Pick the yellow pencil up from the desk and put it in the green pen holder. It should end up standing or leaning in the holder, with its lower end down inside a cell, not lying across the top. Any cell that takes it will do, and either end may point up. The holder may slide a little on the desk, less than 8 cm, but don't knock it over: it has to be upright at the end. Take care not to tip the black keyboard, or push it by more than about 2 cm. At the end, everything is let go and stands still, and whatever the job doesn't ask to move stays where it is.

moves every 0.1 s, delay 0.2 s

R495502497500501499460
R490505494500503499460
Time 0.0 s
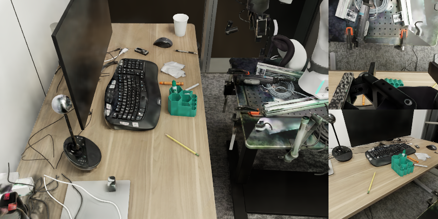C545 R578667516512599499504499400088e687575528

R478511487499505498460
R466515480499508497464
R463515477499508496473
R457517474498509495482
R454518473498510495492
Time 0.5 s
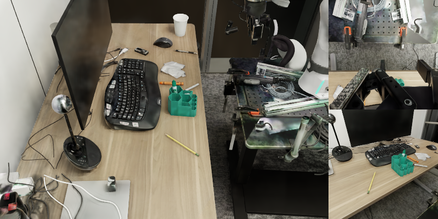C545 R575670514513599499500499400053e682574527

R451519472497511495500
R460515477497509496500
R459515477497510496500
R458516476498510496500
R454517473498511496500
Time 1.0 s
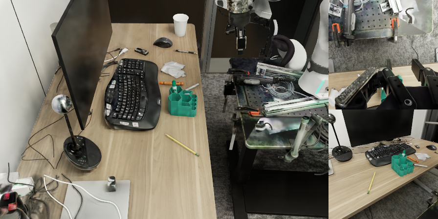C545 R563677506517598497491498400040e664571526

R462514477498509497500
R460516477497509496500
R458518476497510496500
R454519473497511496500
R462516477498509497500
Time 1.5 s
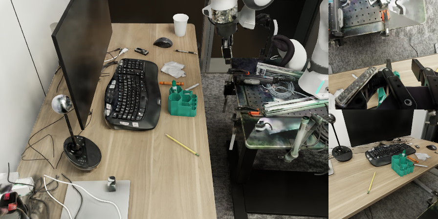C545 R552682500521598494481498402040e648572525

R461518476498509496500
R459519474498510496500
R455521472497511496500
R463517476497509497500
R462519475497509497500
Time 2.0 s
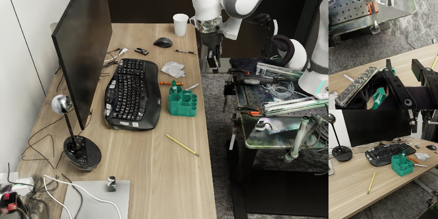C545 R540690493524597491470498405040e631577525

R460520474498510496500
R456522471498511496500
R464518476498509497500
R464520476498509496500
R463521476498510496500
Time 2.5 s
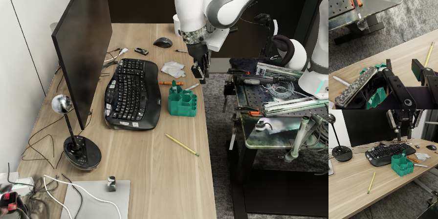C545 R530696486526596487462498408040e619583523

R459523474497511495500
R467518478498509496500
R467522479498509495500
R467524478498510494500
R464526476498511494500
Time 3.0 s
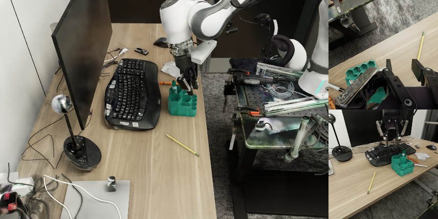C545 R519705480527595483453498412040e606593522

R470521481498509495500
R472522483499508495500
R475520485499508496500
R476518486499507496500
R479516487499507496500
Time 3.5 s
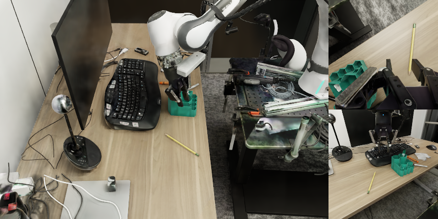C545 R510714474529593479445498417040e597604520

R481513488499506496500
R484510490499505497500
R486508491499505497500
R488506492500504497500
R489506493500504497500
